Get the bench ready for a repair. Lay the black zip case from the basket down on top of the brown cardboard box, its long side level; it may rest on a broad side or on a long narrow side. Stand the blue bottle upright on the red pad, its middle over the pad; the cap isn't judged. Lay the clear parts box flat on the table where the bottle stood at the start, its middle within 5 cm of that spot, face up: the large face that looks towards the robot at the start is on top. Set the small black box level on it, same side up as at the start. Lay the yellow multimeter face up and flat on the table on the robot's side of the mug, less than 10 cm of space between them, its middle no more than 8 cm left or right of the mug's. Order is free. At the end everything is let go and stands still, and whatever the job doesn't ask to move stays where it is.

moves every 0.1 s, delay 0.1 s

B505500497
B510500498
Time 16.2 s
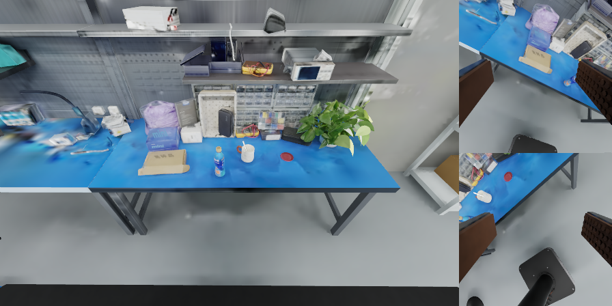C543 R627567308500584554577535446076 L369565333500561579588463529076 E500543

B515501499
B518501499
B519501499
B520501499
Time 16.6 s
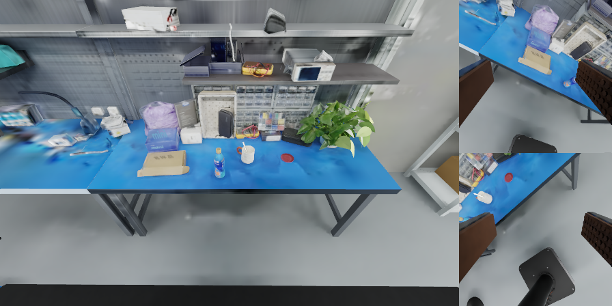C543 R626563310499584554578535448076 L367561331499561579588463531076 E500543

B520502499
B520502499
B520502499
B519502499
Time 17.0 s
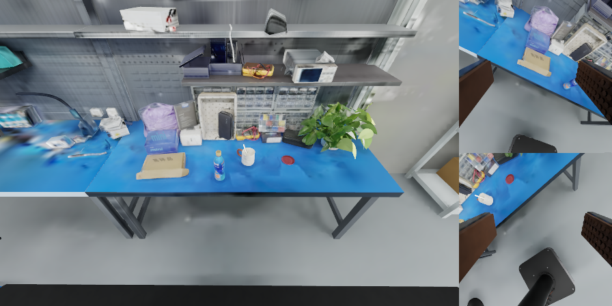C543 R627567309500584554577535447076 L368566332499561579588463530076 E500543

B519502499
B519502499
B519502499
B520502499
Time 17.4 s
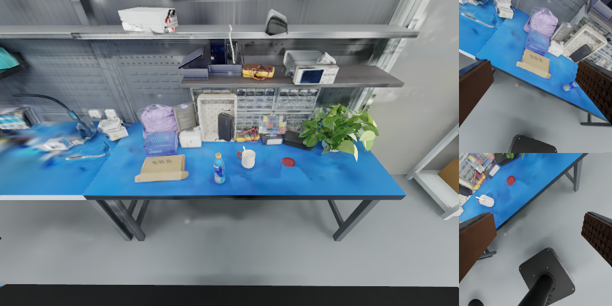C543 R626568307500584554577535446076 L367566332500561579588463529076 E500543

B520502499
B520501498
B519501498
B519501499
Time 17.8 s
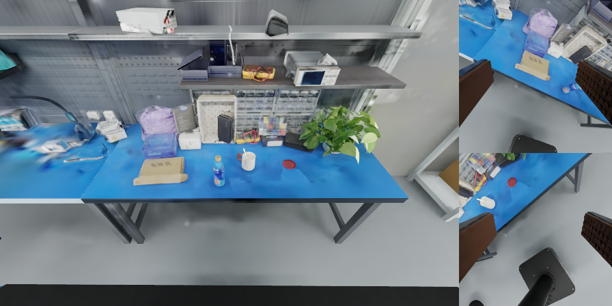C543 R626567307500584554577535447076 L368565331500561579588463529076 E500543

B519502499
B519502499
B520502499
B520502498
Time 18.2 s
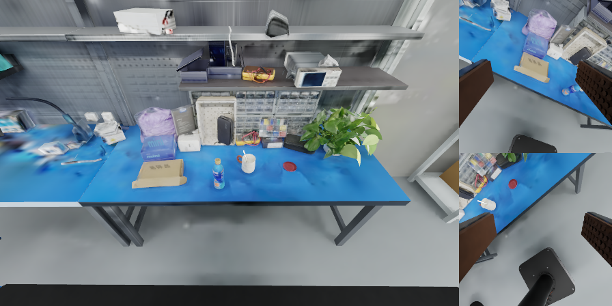C543 R626562308500584554577535447076 L367560332500561579588463529076 E500543

B520502498
B520502499
B519502499
B519502499
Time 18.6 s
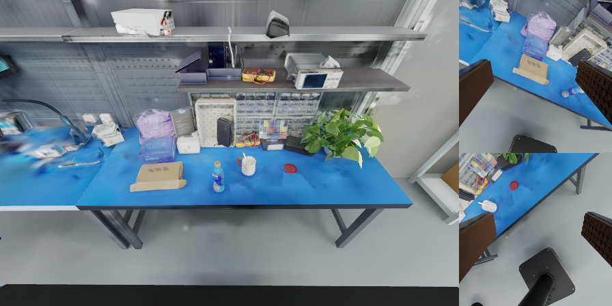C543 R625569309499584554578535447076 L366567330499561579588463530076 E500543

B519502499
B519501498
B520501498
B520501498
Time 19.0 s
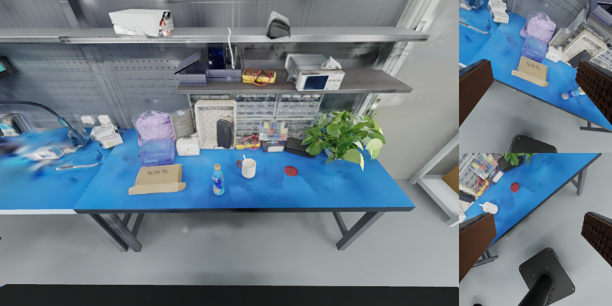C543 R626567308500584554577535447076 L367565331499561579588463530076 E500543

B520502499
B520502499
B519502499
B519502499
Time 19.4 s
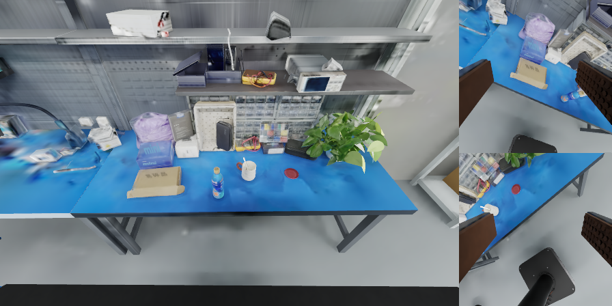C542 R625567311500584554578535447076 L366565334499561579588463530076 E500543

B519502498
B519502499
B520502499
B520502499
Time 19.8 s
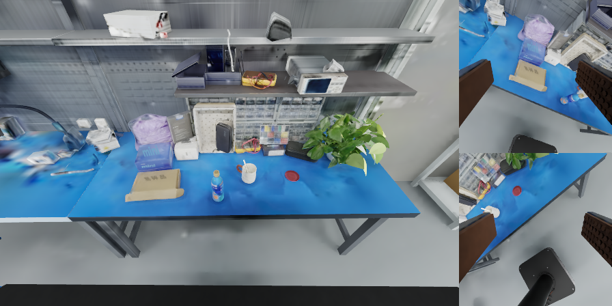C543 R625569309500584554577535446076 L367567335500561579588463529076 E500543

B520501498
B519501498
B519501498
B519502499
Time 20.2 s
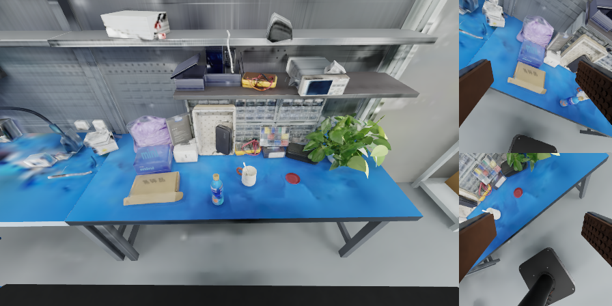C542 R626566308500584554577535446076 L367564335500561579588463529076 E500543

B519502499
B520502499
B520502499
B520502498
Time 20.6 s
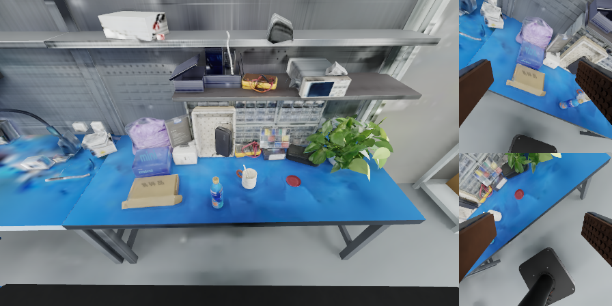C543 R626567309500584554577535447076 L367566332499561579588463530076 E500543

B520502498
B519502499
B519502499
B519501499
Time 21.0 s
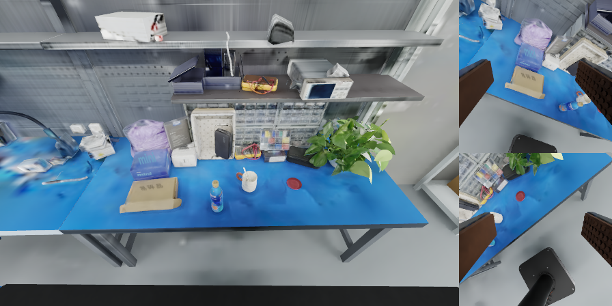C543 R629563311499584554578535448076 L370561332499561579588463531076 E500543

B519501499
B520501499
B520502498
B520502498
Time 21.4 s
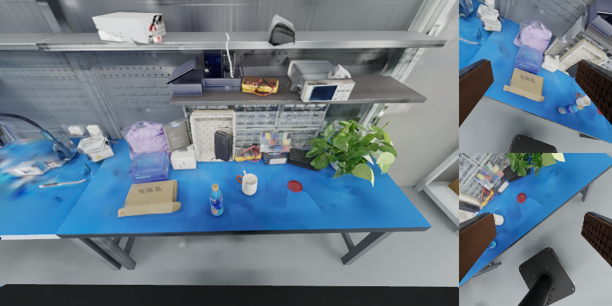C543 R629565310500584554578535447076 L370563332499561579588463530076 E500543

B520502499
B519502499
B519502499
B519502499
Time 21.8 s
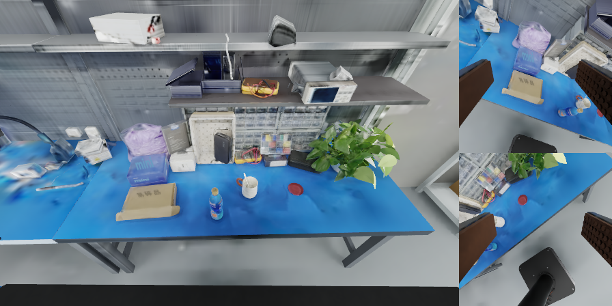C541 R633562310500584554577535447076 L374560333499561579588463530076 E500543

B519501498
B520501498
B520501498
B520502499
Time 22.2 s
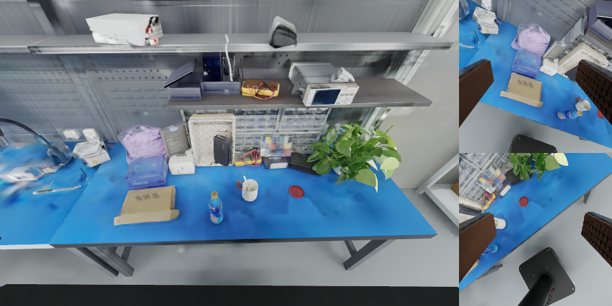C543 R629569307500584554577535447076 L371567331500561579588463530076 E500543

B519502499
B519502499
B519502499
B519501499
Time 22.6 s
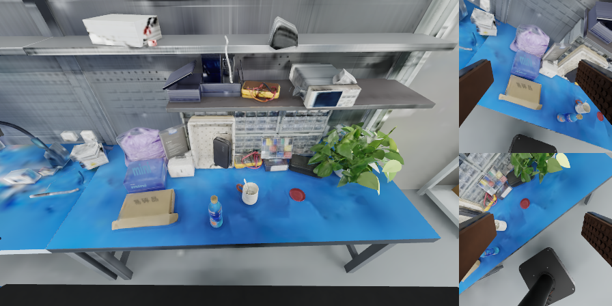C543 R627565309499584554578535447076 L368563330499561579588463530076 E500543

B520501498
B520501498
B520502498
B520502499
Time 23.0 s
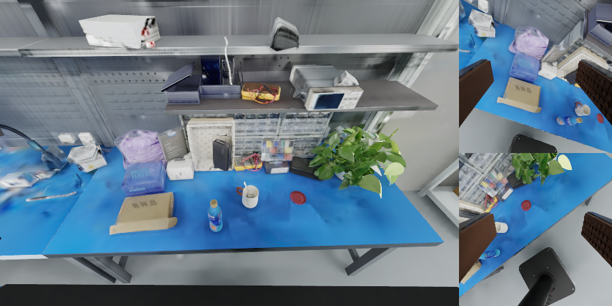C543 R627567307499584554578535447076 L368565328499561579588463530076 E500543

B519502499
B519502499
B519502499
B519501498
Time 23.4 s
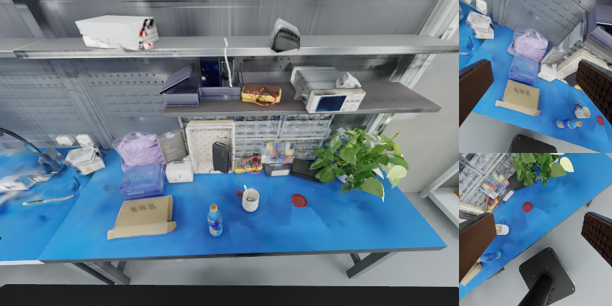C543 R628568310500584554577535447076 L369566334500561579588463529076 E500543

B520501498
B520501499
B520502499
B520502499
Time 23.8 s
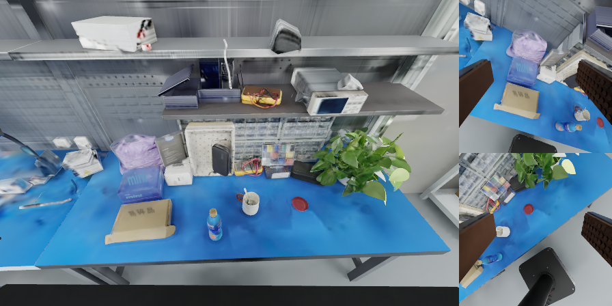C543 R626566309500584554577535447076 L367564332499561579588463530076 E500543

B519502499
B519502498
B519501498
B519501499
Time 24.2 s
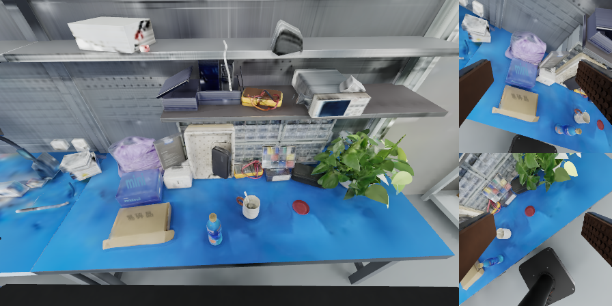C543 R626569308499584554578535447076 L367568329499561579588463530076 E500543

B519501499
B520501499
B515501499
B510501499
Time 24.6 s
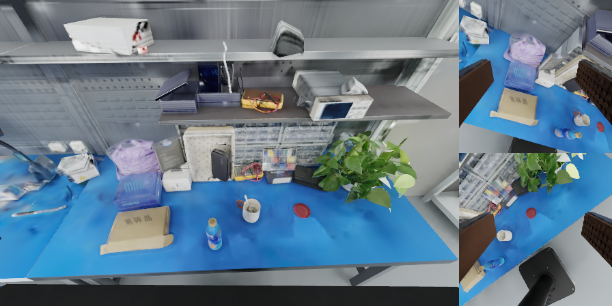C543 R626566309500584554577535447076 L367564332499561579588463530076 E500543

B505501499
hold
hold
hold
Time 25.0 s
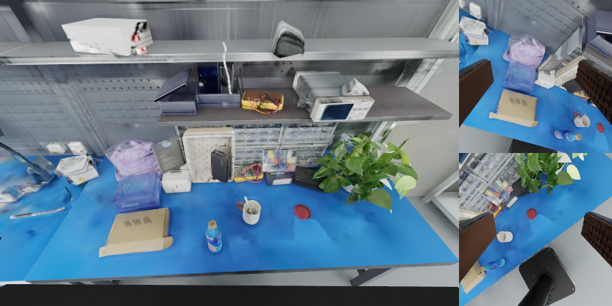C543 R627566308499584554577535447076 L368564331499561579587462530076 E500543

R497502503499501501500 L503502503500498498500
R493505505499501502500 L506503507500497495500
R485511510498503504500 L512509514499494490500
R478515516497505506500 L517514521499490485500
R471522520494507508500 L523523527497486480500
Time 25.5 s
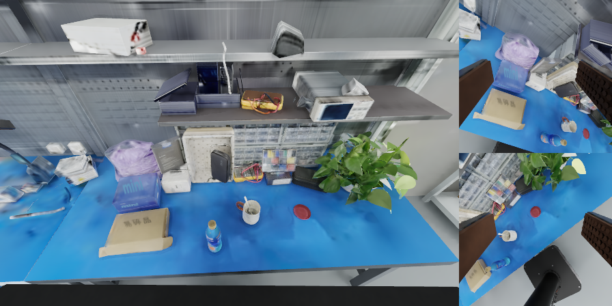C543 R620569313496585553573539443076 L374565338502560580577448537076 E500543

R464527524493508510500 L529527532496483475500
R462532525492508511500 L533533534494482474500
R460535524491508512500 L536533536494481473500
R458537522491509512500 L538533536494481474500
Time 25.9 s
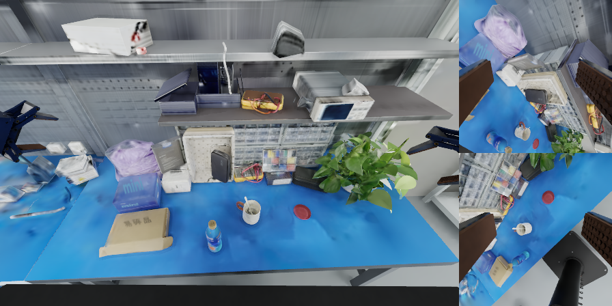C543 R602581325485588546557546431076 L388576354505562579534425557076 E500543

R457537520491509511500 L541532536494481474500
R457539517491508511500 L544532537494481473500
R456540516492508512500 L545533536494480472500
R456541513492509512500 L545534534494480473500
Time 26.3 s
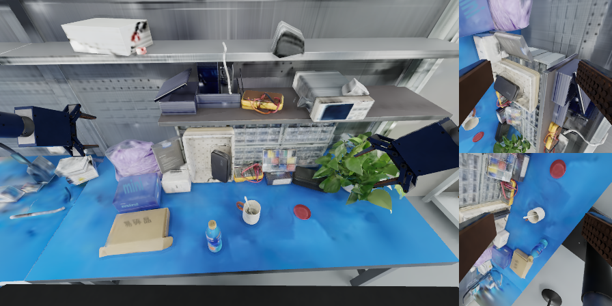C543 R582596335473588539537547420076 L404588369507565575480427565076 E500543

R455541510492509512500 L545534532494480475500
R454542507492508512500 L545534531494479475500
R455543505491508513500 L545534530494479476500
R455544502491508513500 L545535528494478476500
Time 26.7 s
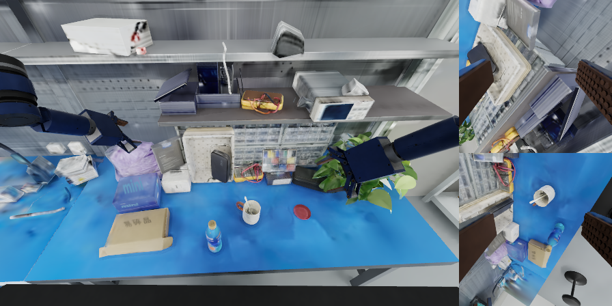C543 R562612340461585534515543411076 L422601384508568573433450555076 E500543

R454545500492508512500 L546536526494477476500
R454545496492507512500 L546537524494477477500
R454545493492507513500 L546538523494477477500
R455546491493508513500 L546538522495476478500
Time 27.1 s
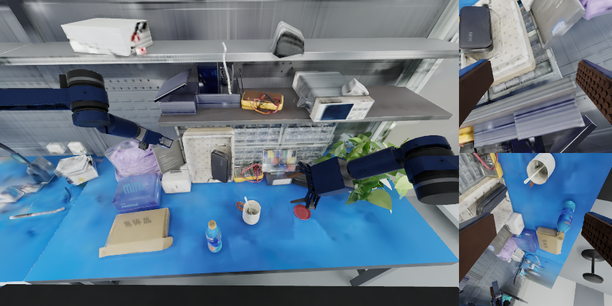C543 R543629341449580532494534406076 L440616395508571569405485526076 E500543

R456546488493507512500 L545539521495476479500
R456546485493507512500 L547540519495476479500
R456546484493507513500 L546540518495475479500
R456545482490505510500 L546540516496475480500
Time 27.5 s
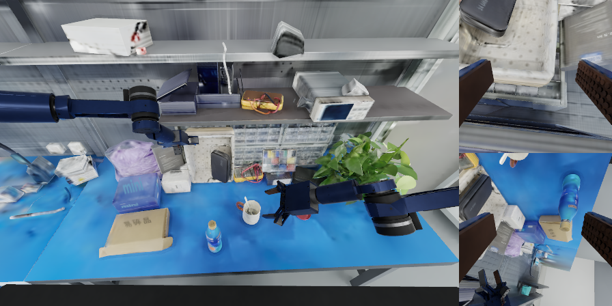C543 R524648338438572532476521405076 L459632405505574567403519487076 E500543

R475526488494503505500 L528524507498487489500
R492506494501502504500 L510508499
R483520494496503504500 L519518507499488491500
R483520495497503504500 L518517508499488491500
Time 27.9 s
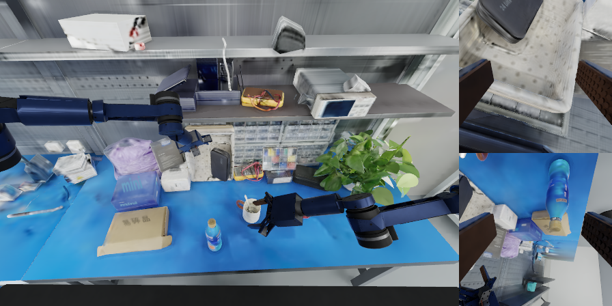C542 R510654337435571527473512405076 L461637411503575566412533466076 E500543

R492507494501502503500 L510508499
R500502500503502502500
R500502500504502504500
R485518494498503505500 L517516506499490493500
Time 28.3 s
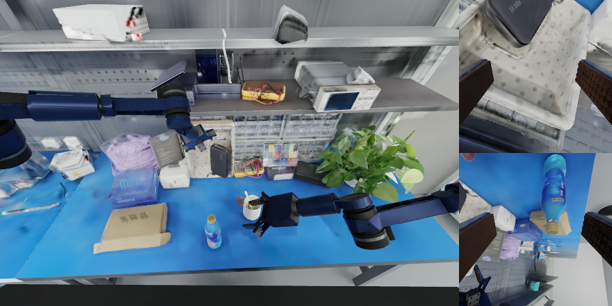C543 R514647332433569528471510405076 L471630408504575566413534465076 E500543

R485518493498504504500 L517516506499490493500
R493507495502502503500 L509504499
R499502499505502504500 L501496500
R485518494498504505500 L517512506499489492500
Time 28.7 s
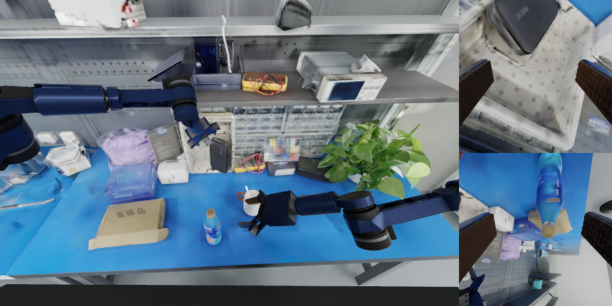C543 R507642329432567529467507406076 L473626408503576565418539458076 E500543

R485518493498504505500 L517512506499489492500
R493508495502502504500 L509504498
R500503500505503505500 L501497500
R491512495500503504500 L511506504500494495500
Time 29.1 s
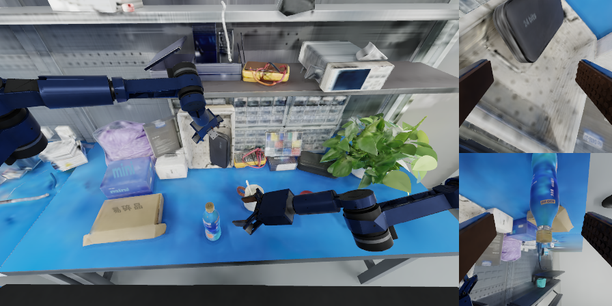C543 R504637327430565529464504407076 L477621410501576565426544450076 E500543

R491512495500503504500 L511506503500494495500
R495506497504502505500 L506501499
R490512496501503504500 L511506503500494495500
R491512495501503506500 L511506503500494495500
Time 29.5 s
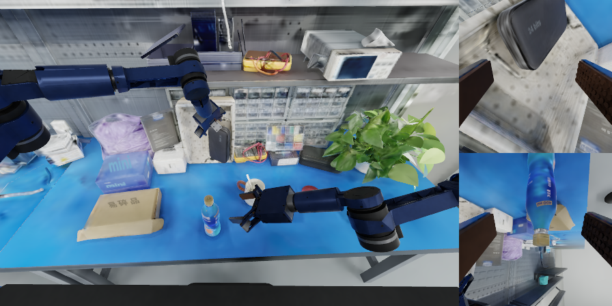C543 R501631327430564531460501408076 L481613413501576565435550443076 E500543

R493509494502502506500 L508504501499496498500
R495509498502503505500 L508503501500496497500
R495506498503502504500 L506501500500498498500
R498503499503501503500 L502498499
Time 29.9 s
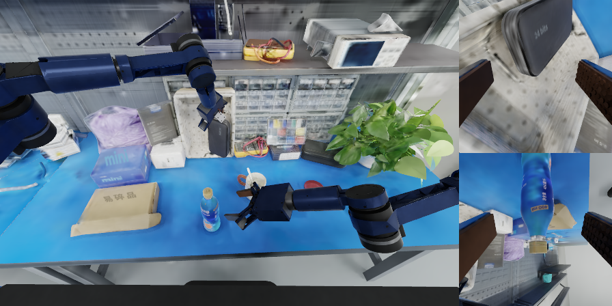C544 R499626323428561533458499409076 L486610411501577564438551440076 E500543

R500502499502501503500 L501496500
R501502501 L501497499
L501497498
L501496498
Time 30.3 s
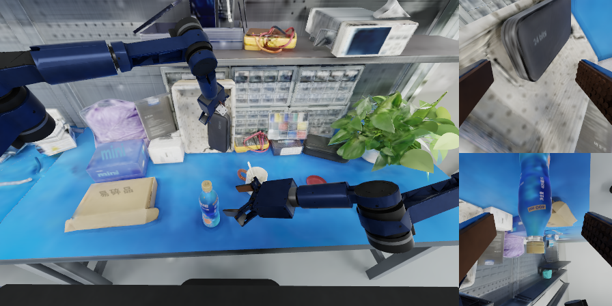C543 R498616327426559534458500409076 L485600415500577564438551440076 E500543

L501495499
L500496500
L500498500
hold
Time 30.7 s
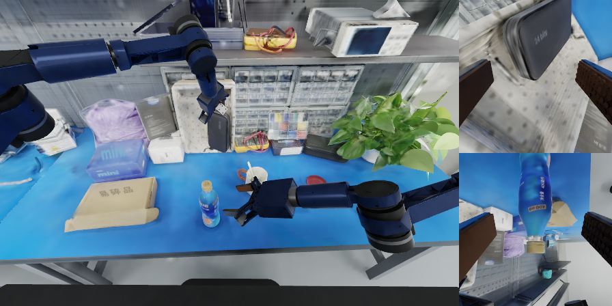C543 R498616327426559534458500409076 L485599414501577564438551440076 E500543

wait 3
R496503501500500499500 L500504503501499500500
R493506503 L500508506502498501500
R485511506499499498500 L499515514503496503500
R479517510498500496500 L500522519504496505500
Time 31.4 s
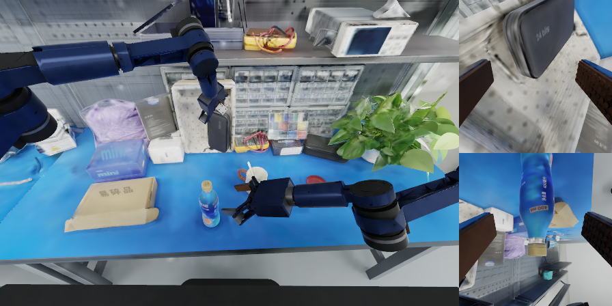C543 R496619329428560534458500409076 L484601418497574567440552439076 E500543

R476517509498500497500 L500523521502498503500
R476517507499499498500 L499519524
R479517507 L498518521
R481516507499500499500 L498518517
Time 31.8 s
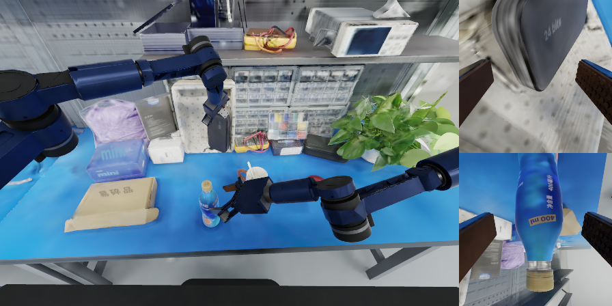C543 R486626333430564533458500409076 L483609428493573568440551439076 E500543

R482517507 L499518514
R482517506 L498518514
R486513504 L499515511
R491509503 L500511508
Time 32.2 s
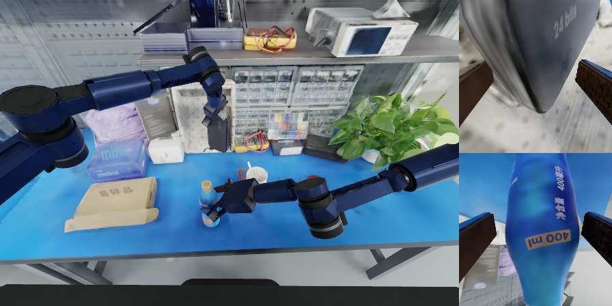C543 R480632336431564532458500409076 L483615434493573568439551439076 E500543

R496504501500500500495 L500506504500499500495
R499501500500500500495 L500502500500499500495
R500500500500500500495 L501500499500500500495
R500501500500500500492 L500501500500500500492
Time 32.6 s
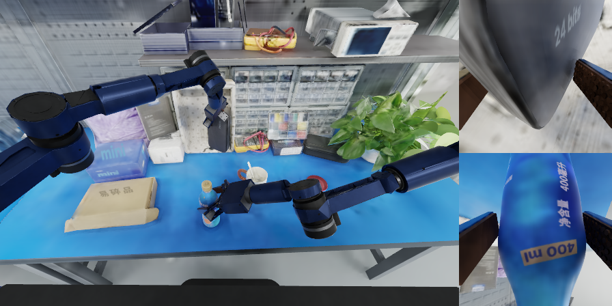C543 R479633337431564532458500409071 L483617435493573568440551439071 E500543

R500501500500500500492 L500501500500500500492
R500500500500500500492 L500500500500500500492
R500500499500500500492 L500500500500500500492
R500501500500500500492 L500501500500500500495
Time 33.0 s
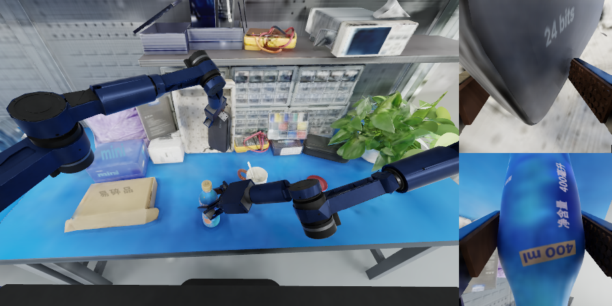C543 R479633337431564532458500409060 L483617435493573568440551439066 E500543

R500501500500500500492 L500501500500500500495
R500500500500500500495 L500500500500500500506
R500500500500500500495
R500500500500500500506
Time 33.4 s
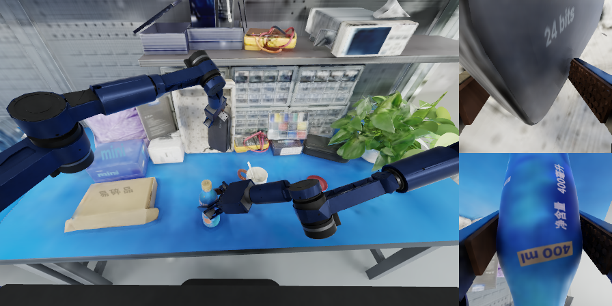C543 R478633337430564532458500409059 L483617435493573568440551439066 E500543

hold
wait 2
L497499497
L495498493
L492497489
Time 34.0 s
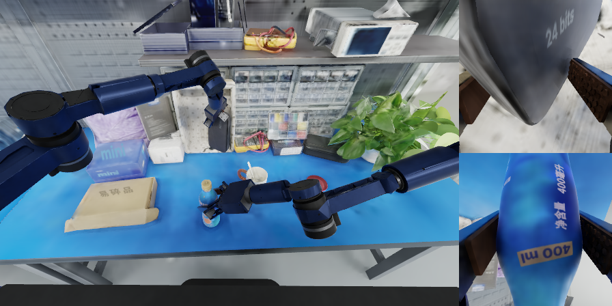C543 R478633337430564532458500409059 L483617433493573568440551439063 E500543

L489497486500500500506
L487496485
L500500500
L500500500500500500506
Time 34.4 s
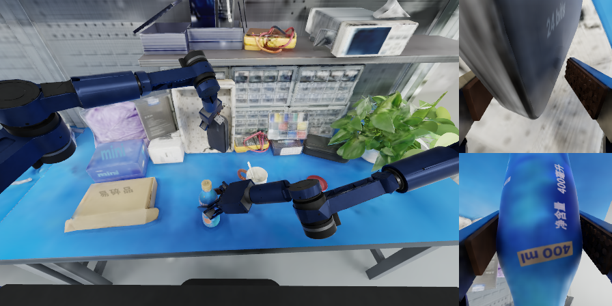C543 R478633337430564532458500409059 L478615430492573568440551438059 E500543

L499501494
L497499499
L499500500500500500506
hold
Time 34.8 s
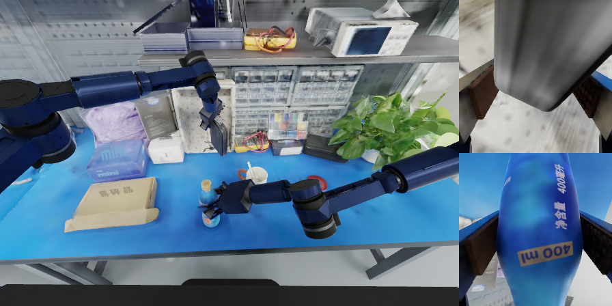C543 R478633337430564532458500409059 L479616428493573568440551439056 E500543

hold
L500500500500500500506
hold
hold
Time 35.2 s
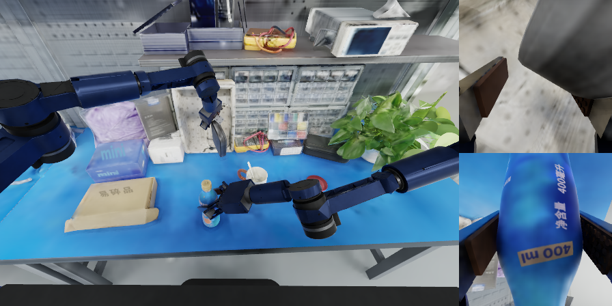C543 R478633337430564532458500409059 L479616428493573568440551438051 E500543

L500501500500500500506
hold
hold
L500500500500500500506
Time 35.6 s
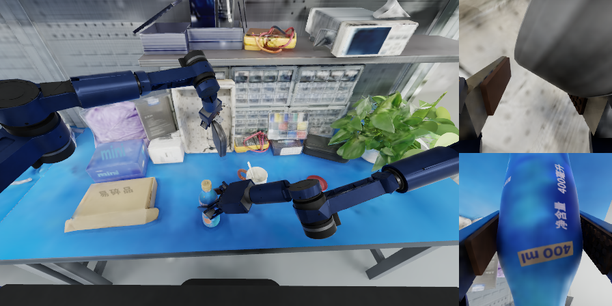C543 R478633337430564532458500409059 L479616428493573568440551439048 E500543

hold
hold
L500500500500500500506
hold
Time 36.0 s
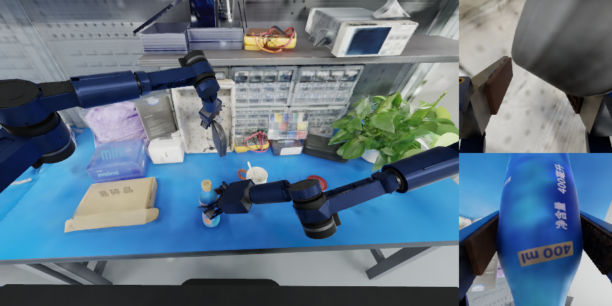C543 R478633337430564532458500409059 L479616428493573568440551439044 E500543

hold
L500501500500500500506
hold
hold
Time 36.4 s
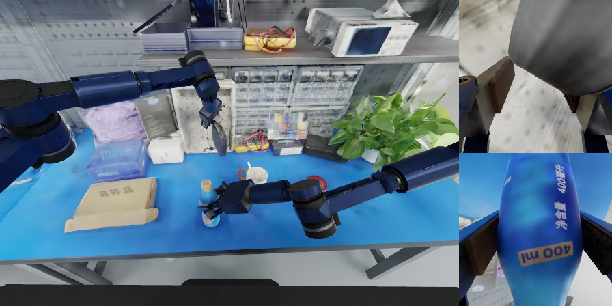C543 R478633337430564532458500409059 L479616428493573568440551439039 E500543

L500500500500500500506
hold
hold
L500500500500500500506
